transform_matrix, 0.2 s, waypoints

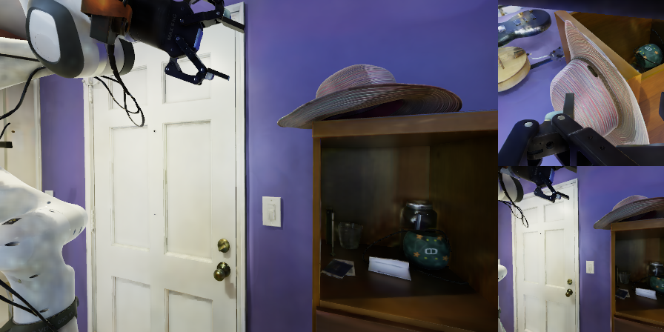R 135 -494 99, 59 -73 -35, 3 45 -89, 74. Camera -148 -711 -84, 83 56 -2, 56 -83 -1
matrix: -0.807 0.028 0.590 0.135 -0.517 0.448 -0.729 -0.494 -0.285 -0.893 -0.347 0.099; gripper: 0.074

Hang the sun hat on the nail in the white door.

matrix: -0.774 -0.226 0.592 0.167 -0.634 0.265 -0.727 -0.545 0.008 -0.937 -0.348 0.075; gripper: 0.051
